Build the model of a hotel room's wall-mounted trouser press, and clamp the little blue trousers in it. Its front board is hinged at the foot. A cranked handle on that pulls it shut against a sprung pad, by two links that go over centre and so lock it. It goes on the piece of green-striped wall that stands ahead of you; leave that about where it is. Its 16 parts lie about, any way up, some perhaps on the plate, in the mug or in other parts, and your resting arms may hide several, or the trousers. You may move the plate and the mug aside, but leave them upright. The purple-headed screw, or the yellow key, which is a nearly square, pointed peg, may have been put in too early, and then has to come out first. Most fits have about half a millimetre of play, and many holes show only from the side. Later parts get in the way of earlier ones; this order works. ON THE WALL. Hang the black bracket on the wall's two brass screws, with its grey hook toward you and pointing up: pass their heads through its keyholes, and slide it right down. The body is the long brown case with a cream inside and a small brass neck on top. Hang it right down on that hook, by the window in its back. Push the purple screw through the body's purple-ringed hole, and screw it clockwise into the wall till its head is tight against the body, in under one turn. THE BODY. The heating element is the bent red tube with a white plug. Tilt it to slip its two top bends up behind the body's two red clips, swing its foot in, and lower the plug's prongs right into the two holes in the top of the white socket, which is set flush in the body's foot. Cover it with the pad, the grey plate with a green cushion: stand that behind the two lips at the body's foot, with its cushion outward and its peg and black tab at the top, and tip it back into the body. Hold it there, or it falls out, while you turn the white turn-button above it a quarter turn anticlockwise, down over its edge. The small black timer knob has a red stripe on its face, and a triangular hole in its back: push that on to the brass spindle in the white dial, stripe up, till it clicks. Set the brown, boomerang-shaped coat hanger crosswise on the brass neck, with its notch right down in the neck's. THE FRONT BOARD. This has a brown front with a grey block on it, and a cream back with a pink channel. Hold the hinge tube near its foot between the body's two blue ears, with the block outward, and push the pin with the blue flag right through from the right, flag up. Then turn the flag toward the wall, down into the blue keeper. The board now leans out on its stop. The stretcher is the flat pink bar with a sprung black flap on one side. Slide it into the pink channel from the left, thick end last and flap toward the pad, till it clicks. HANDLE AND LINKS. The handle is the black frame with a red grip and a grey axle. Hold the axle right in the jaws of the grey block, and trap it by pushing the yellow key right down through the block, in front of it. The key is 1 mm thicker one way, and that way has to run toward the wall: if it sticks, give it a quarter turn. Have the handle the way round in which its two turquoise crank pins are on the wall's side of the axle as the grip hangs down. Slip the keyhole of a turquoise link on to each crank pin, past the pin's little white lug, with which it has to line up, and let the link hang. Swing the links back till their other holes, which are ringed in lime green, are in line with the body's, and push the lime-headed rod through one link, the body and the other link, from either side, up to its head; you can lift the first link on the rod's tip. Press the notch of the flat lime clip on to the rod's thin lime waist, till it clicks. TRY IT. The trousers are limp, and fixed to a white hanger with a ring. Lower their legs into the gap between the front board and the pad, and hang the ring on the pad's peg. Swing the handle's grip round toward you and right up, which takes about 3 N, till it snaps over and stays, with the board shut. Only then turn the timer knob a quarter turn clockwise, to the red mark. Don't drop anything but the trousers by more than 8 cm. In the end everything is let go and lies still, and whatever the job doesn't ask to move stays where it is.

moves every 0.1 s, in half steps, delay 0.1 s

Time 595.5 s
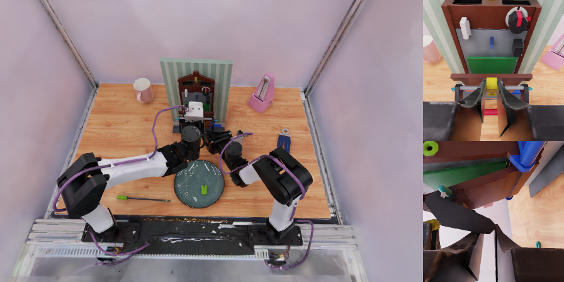C560 R496695373454510588500599489013 L490667377503506600600500497015

L500528504
L500534504
L498536500
L498542500500500504490
